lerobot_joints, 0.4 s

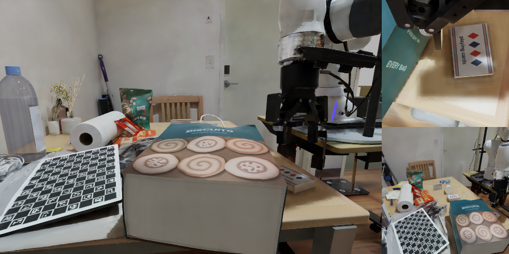R joints 57 23 -11 -128 25 158 104, 407 413 98, 4 16 -99, -98 -20 -7, 83. Camera 694 808 230, -14 -97 -21, -99 14 -1
{"j1.pos": 57.0, "j2.pos": 23.1, "j3.pos": -11.1, "j4.pos": -127.7, "j5.pos": 24.5, "j6.pos": 157.9, "j7.pos": 103.7, "grip.pos": 93}

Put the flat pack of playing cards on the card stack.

{"j1.pos": 60.8, "j2.pos": 27.3, "j3.pos": -15.2, "j4.pos": -122.5, "j5.pos": 16.0, "j6.pos": 150.4, "j7.pos": 107.8, "grip.pos": 93}
